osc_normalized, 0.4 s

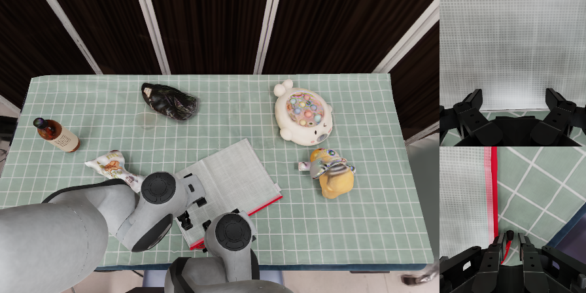R 249 -35 28, -7 12 -99, -85 -52 0, 18. L 356 73 17, -1 0 -100, -88 -48 1, 85. Camera 251 -48 872, 35 0 -94, 0 -100 0

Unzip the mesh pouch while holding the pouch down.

[0.001, 0.000, -0.004, 0.000, 0.000, 0.000, 0.57, 0.000, -0.002, 0.001, 0.000, 0.000, 0.000, -1.00]
